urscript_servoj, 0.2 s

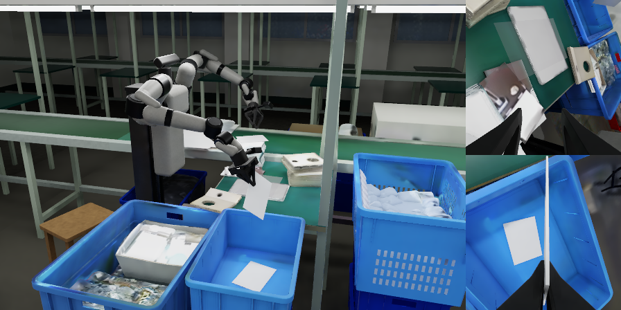R joints -54 75 -52 -106 14 29 -42, 509 -343 199, 46 9 -89, 85 -34 40, 2. L joints -68 99 -77 -107 87 35 -52, 326 296 232, 30 -75 -59, -36 -66 66, 36. Camera 898 -1663 812, -31 89 -34, 94 33 0
servoj([-0.9452, 1.3096, -0.9118, -1.8513, 0.2428, 0.5096, -0.7279]) # right
rq_move(251) # right
servoj([-1.1936, 1.7305, -1.3520, -1.8685, 1.5245, 0.6029, -0.9070]) # left
rq_move(153) # left

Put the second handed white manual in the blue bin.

servoj([-0.9414, 1.3000, -0.9207, -1.8392, 0.2130, 0.5466, -0.6947]) # right
rq_move(255) # right
servoj([-1.1993, 1.7373, -1.3350, -1.8447, 1.5229, 0.6692, -0.9074]) # left
rq_move(151) # left
